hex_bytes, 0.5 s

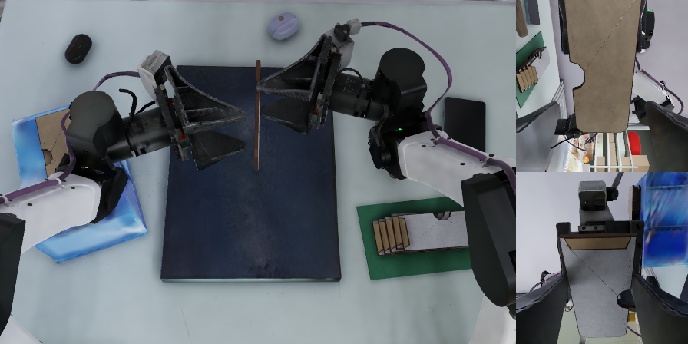R 12 665 402, -96 2 28, 1 100 -4, 62. L -34 664 350, 94 1 35, 1 -100 3, 84. Camera 880, 0 92 39, 100 0 0

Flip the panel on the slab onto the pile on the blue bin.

7F57EA7F98057E87FB69A79280C88380080080004A
